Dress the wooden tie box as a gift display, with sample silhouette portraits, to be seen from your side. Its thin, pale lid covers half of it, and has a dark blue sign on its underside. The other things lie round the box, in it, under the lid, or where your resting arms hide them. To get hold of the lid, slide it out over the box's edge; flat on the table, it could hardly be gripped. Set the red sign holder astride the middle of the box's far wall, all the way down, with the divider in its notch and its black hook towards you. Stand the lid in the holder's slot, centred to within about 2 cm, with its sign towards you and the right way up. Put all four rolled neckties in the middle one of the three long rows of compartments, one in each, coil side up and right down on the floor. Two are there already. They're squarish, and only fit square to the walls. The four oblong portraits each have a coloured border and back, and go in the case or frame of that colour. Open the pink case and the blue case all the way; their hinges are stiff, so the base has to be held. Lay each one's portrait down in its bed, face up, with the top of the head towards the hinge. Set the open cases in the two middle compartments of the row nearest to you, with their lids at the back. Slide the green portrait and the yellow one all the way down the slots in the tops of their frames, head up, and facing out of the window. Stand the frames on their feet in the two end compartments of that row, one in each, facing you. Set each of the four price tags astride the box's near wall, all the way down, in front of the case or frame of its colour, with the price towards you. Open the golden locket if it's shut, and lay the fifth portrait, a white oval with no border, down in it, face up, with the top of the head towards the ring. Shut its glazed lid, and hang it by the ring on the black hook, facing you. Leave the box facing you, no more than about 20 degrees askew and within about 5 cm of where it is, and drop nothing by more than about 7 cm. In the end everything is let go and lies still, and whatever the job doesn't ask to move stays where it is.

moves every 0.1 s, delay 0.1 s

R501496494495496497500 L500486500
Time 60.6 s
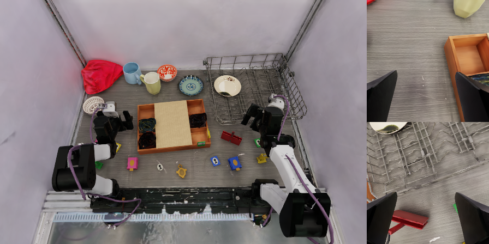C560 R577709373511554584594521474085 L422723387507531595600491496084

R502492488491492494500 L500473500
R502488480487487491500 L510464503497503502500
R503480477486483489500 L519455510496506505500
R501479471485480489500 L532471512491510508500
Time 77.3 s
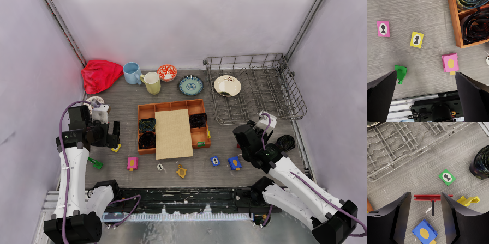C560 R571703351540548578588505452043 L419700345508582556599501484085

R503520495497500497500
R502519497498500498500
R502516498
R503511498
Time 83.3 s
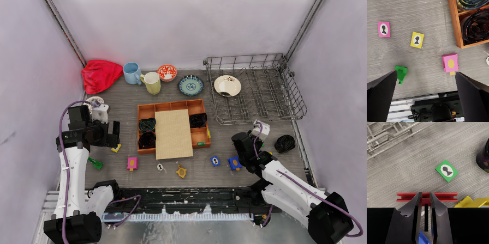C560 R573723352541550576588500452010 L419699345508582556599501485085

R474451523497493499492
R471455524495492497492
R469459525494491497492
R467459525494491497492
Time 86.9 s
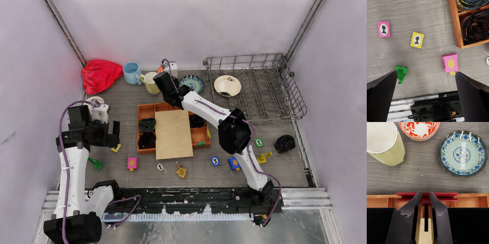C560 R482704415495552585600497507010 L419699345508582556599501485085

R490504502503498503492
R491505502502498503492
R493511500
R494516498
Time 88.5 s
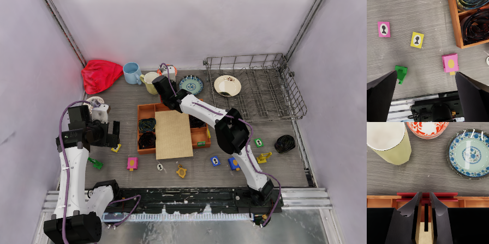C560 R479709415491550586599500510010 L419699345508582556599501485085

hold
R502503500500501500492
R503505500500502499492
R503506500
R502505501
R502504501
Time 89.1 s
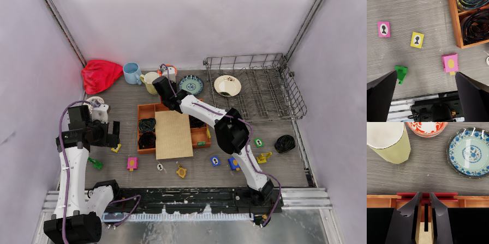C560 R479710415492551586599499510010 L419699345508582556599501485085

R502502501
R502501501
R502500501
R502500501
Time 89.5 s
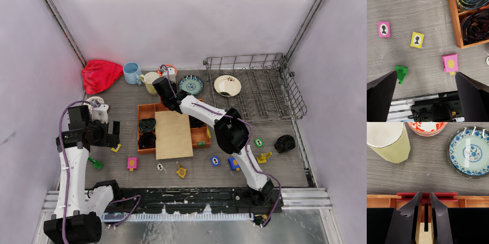C560 R479711415492551586599499510010 L419699345508582556599501485085

R502500501
R502500501
R502500501
R502500501
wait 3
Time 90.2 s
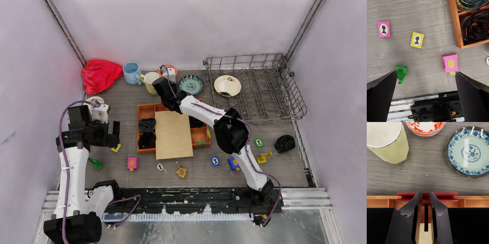C560 R479712415493551586600498509010 L419699345508582556599501485085

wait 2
R499500499
R498501499
R498501499
R498501499
R499502500
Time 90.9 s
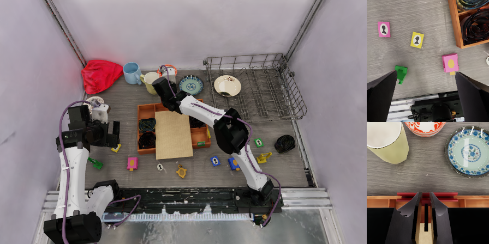C560 R479712415493550586600499509010 L419699345508582556599501485085

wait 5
R500501500
R501503500
R501504500
R501506500
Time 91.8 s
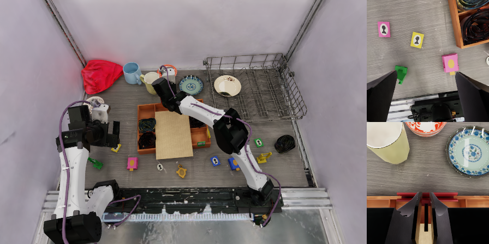C560 R479712415493550586600499509010 L419699345508582556599501485085

R500506500
R500506501
R500507500
R501507500
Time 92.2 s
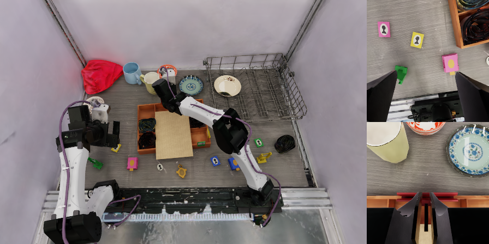C560 R479713415493550586600499509010 L419699345508582556599501485085

R500505500
R501504500
R501503500
R501503499
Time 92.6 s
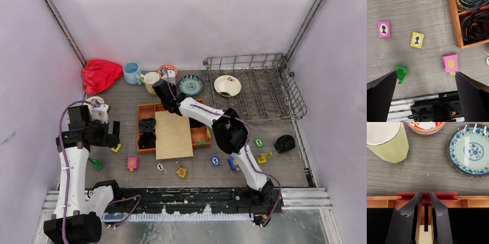C560 R479715415493550586600499509010 L419699345508582556599501485085

R501502499
R501502499
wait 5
R501505500
R501508501
R501510501
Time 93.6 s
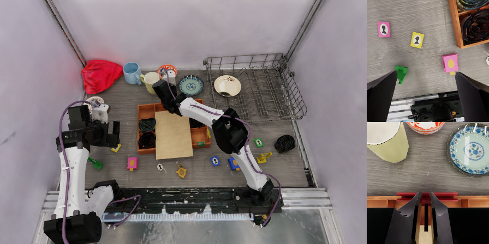C560 R479715415493550586600499509010 L419699345508582556599501485085

R501512501
R501510501
R501511501
R501511501
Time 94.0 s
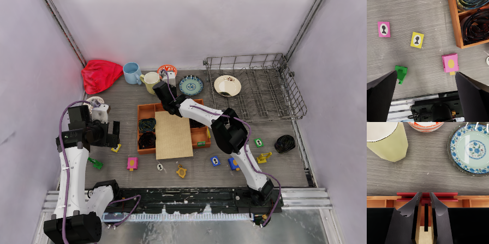C560 R479717415493550587600499509010 L419699345508582556599501485085

R502511501
R501509501
R501507501
R501505501
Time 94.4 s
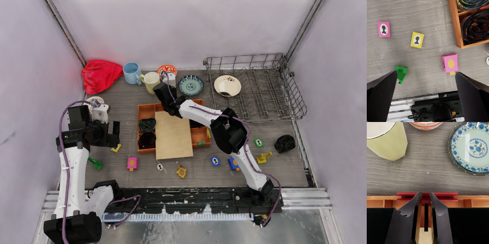C560 R479719415493550587600499509010 L419699345508582556599501485085

R501504501
R502503501
R502503501
R501503501
R501503501
R501503501
hold
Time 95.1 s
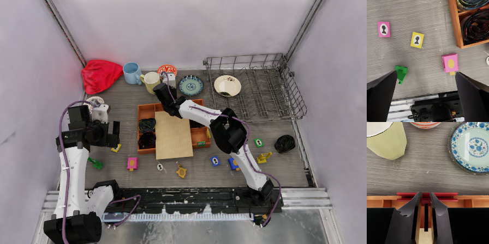C560 R479720415493550586600499508010 L419699345508582556599501485085

hold
hold
R499500500500500500516
R499500500500499500516
R500500500500500500514
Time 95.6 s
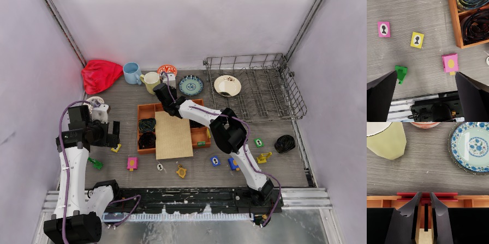C560 R479720415493550586600499508016 L419699345508582556599501485085

hold
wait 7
R499494500 L489500499500494500500
R499488501 L477500497501488500500
R498477497 L466500495501482500500
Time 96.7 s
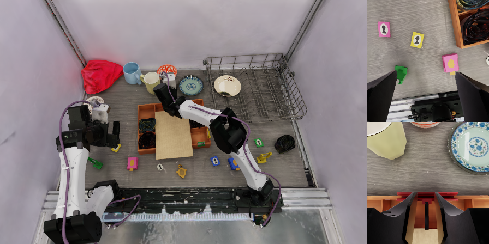C560 R479721415493550586600499508024 L418699345507582556599501486085

R498465494 L462500493501479500500
R497450492501500501531 L466500492501481500500
R498438490502500502531 L470500491501483500500
R497431489502500503523 L474500492501486500500
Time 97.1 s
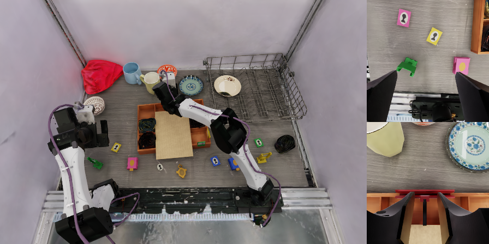C560 R480719414495553585600496509043 L406699343495582557600501508085

R494433476502496498506 L476500491501486500500
R491438464502493493505 L477500490501487500500
R491448462502493492500 L481500492501489500500
R491457457501491488500 L489500495501493500500
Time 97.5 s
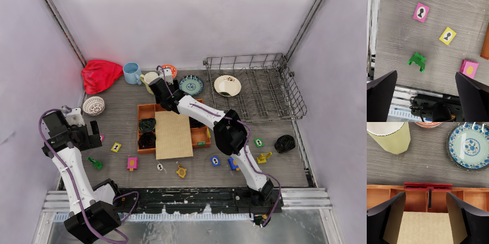C560 R477710409493555583599492513059 L399699340486582555597501524085

R494464457502490485500 L496500499
R501467465502493487500
R502466462503492486500
R503467459503491484500
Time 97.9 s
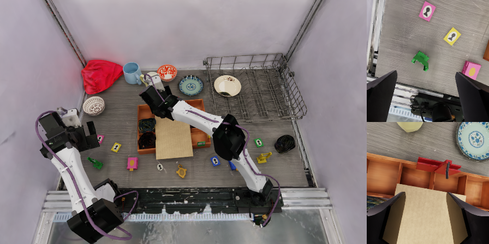C560 R473709397492559580594479525059 L397699339484582554596501527085

R505469467504492487500
R506473462503491484500
R508477459503490482500
R510478468503493485500
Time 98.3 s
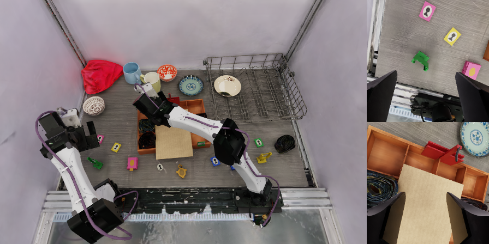C560 R471707386491561579587466535059 L397699339484582555596501527085

R510478463504491484500
R511477461504489482500
R514475456505487480500
R513474453505486478500
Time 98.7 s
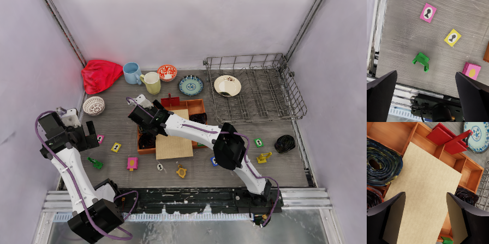C560 R471708375493563578575453545059 L396699339483582555596501528085

R515473453506485478500 L501502499
R517473456506485477500 L501502499
R520474459506485477500
R520473461507485477500
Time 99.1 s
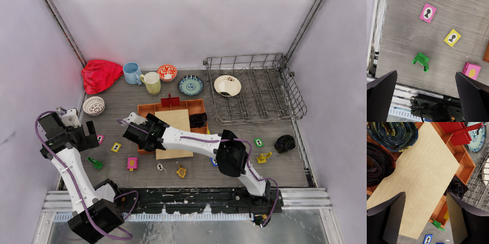C560 R471707362492563577557440555059 L397699339483582555596501528085

R521474463508485477500
R522475464508485477500
R521478465509485477500
R521481467509485477500
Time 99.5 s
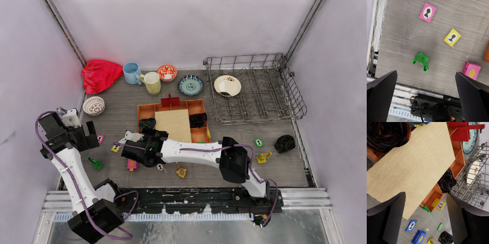C560 R473706348493563577529427562059 L397699339483582555596501528085

R520492470510485478500
R519502472510485479500
R515499482509489485500
R508503492508494493500
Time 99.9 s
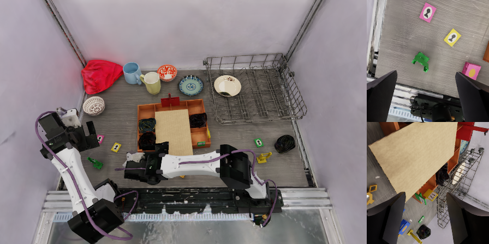C560 R478711337495562578500421562059 L397699339483582555596501528085

R502503500507498501500
R502508503506500503500
R501510502506500503500
R499503502505500503500
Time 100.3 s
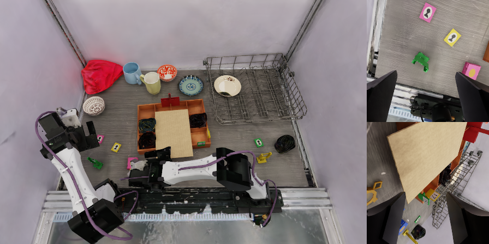C560 R480717335495561579493421560059 L397699339483582555596501528085

R499502503505500503500
R500502502505500502500
R502504502505500501500
R502503502505500500500
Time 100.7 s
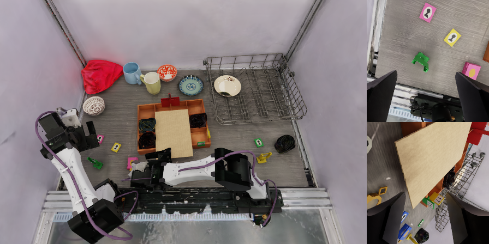C560 R479721335493560580495420560059 L397699339483582555596501528085

R502503502505500500500
R502503502505500500500
R503504502505500499500
R502502502505501499500
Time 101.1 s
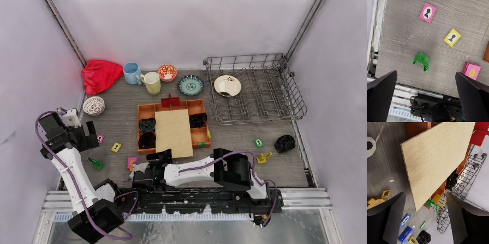C560 R480724335492560580495420560059 L397699339483582555596501528085

R502499502505501499500
R502497502505501499500
R502494502505501500500
R502494502504501500500
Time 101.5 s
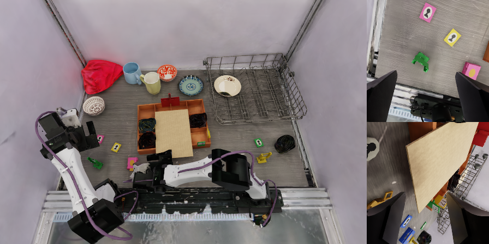C560 R480725336492560580495420560059 L397699339483582555596501528085

R502494502504501499500
R502495501504501499500
R502496500503500499500
R502497499
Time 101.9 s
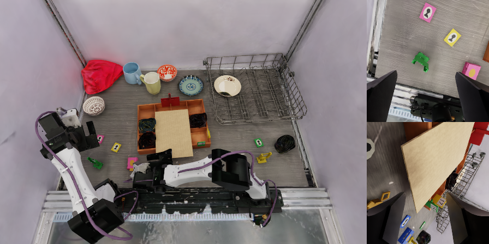C560 R480724336493557582495418557059 L397699339483582555596501528085

R501499499
hold
hold
hold
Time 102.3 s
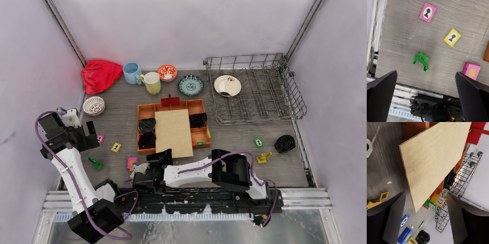C560 R480724336493556582495417556059 L397699339483582555596501528085

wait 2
R501507510499501500509
R499513521499502500509
R497519531499502500507
R494523538
R493523535
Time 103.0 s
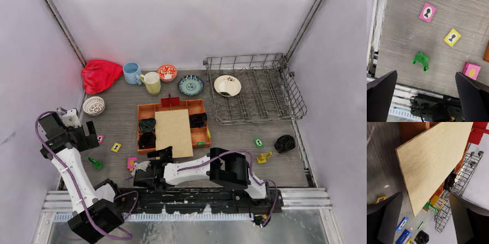C560 R481726339495556583494417556068 L397699339483582555596501528085

R490520528499499503500
R487517521498498504506
R487515516498498504506
R488500510502498504496
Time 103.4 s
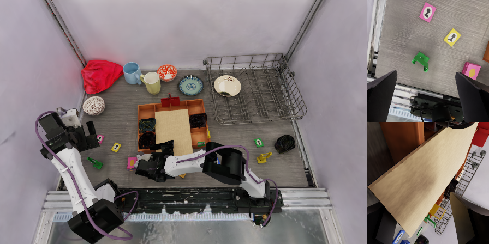C560 R482731349498555583495417555069 L397699339483582555596501528085

R490486505507498504494
R492472504515498504488
R495461505522499504493
R494452504526499506489
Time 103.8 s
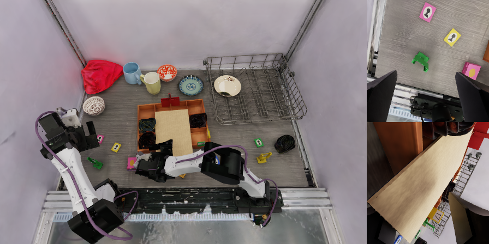C560 R481731351497550587493414550063 L397699339483582555596501528085

R491443505528500508494
R490447506521500510479
R491455507514501511483
R492466505508501510487
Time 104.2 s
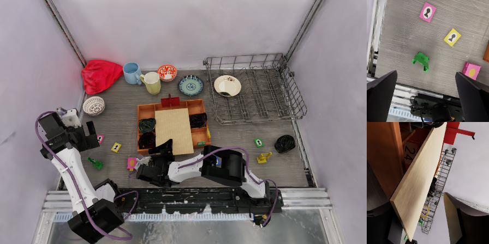C560 R481724351495531595490405531045 L397699339483582555596501528085

R494474504505501508500
R495479503504501507500
R496481502503501507500
R496483502502500507485
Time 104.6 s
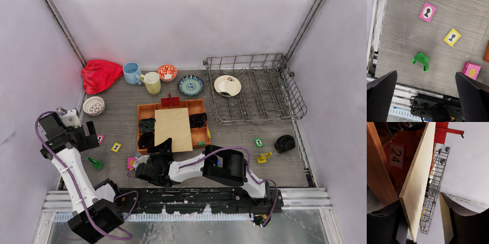C560 R480721352495527596493404527039 L397699339483582555596501528085

R497487501501500505485
R498493501500500503489
hold
R500504500
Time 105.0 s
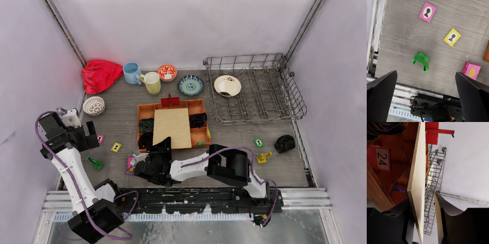C560 R479716352494525597499403525024 L397699339483582555596501528085

R500504501
R500504500499500499476
R500504500499500499476
R500504500499500499486
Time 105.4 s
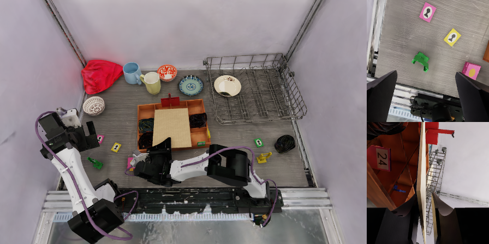C560 R479716352494525597499403525009 L397699339483582555596501528085

R500504501
R499503501
R499503501
R498503500
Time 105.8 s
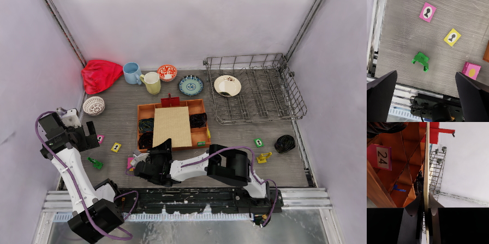C560 R479716352494525597498403525003 L397699339483582555596501528085

R498503500
R498503500
R498502500
R498502500
R498502500
R498502500
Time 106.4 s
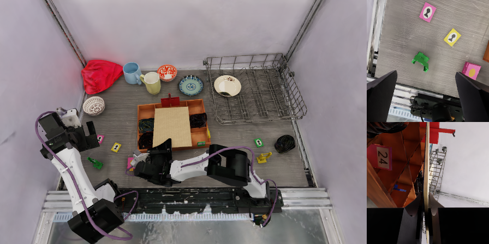C560 R479716352494525597498403525003 L397699339483582555596501528085

hold
hold
hold
hold
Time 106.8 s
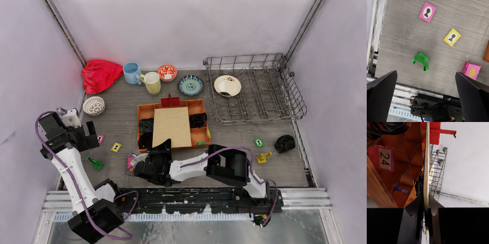C560 R479717352494526596498403525003 L397699339483582555596501528085

hold
R502487494
R504474488
R507457482501500501498
R508441477502499503498
R511429482503496510498
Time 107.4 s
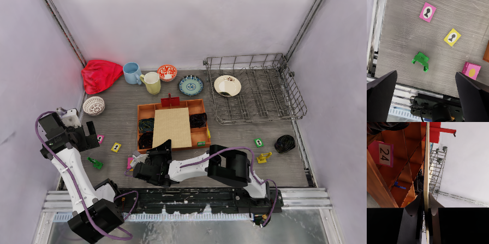C560 R479714350494527596495404527003 L397699339483582555596501528085

R513426490504493516498
R515432500504491519498
R514443505504489520498
R508453512502487521498
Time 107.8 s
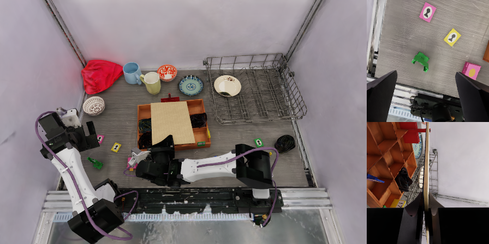C560 R482694346484523596508403525003 L397699339483582555596501528085

R505458516501485523498
R504462522499484524498
R503463524498483525498
R502468526497481526498
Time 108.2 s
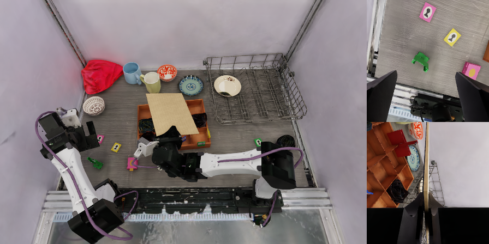C560 R485683352470520593524407528003 L397699339483582555596501528085

R501473527496480525498
R501480528494479524498
R498482528493478525498
R497484526492478526498
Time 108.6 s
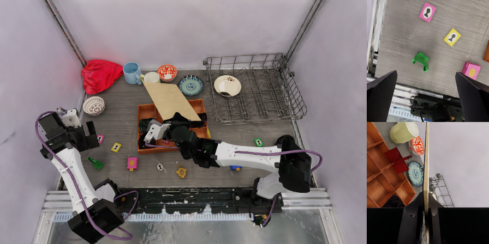C560 R489677364456518588539415537003 L397699339483582555596501528085

R496484525492477526498
R493483523492476526498
R492481522492476527498
R491479521492475527498
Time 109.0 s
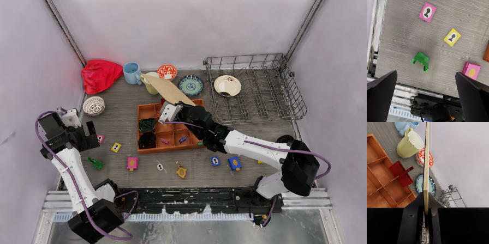C560 R492676376442517579549429551003 L397699339483582555596501528085

R488477521493475526498
R487477523493474525498
R485476524493473523498
R488474523492471521498
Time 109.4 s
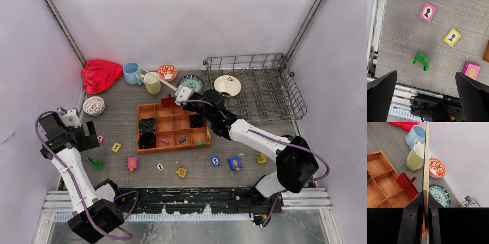C560 R494677386430515570553445565003 L397699339483582555596501528085

R491473521493470520498
R494476517492469517498
R497481515492469514498
R498486512491468511498
